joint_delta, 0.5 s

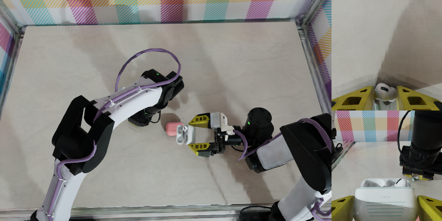R joints 15 105 19 75 -70 -9, 243 -79 107, 9 99 -7, 100 -9 0, 60. L joints -41 134 103 -69 -26 -108, 352 95 14, 16 43 -89, 91 -42 -4, 22. Camera -6 2 812, 42 -1 -91, -3 -100 -1

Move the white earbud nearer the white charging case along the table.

R500500500500500500459 L499495487512469487493
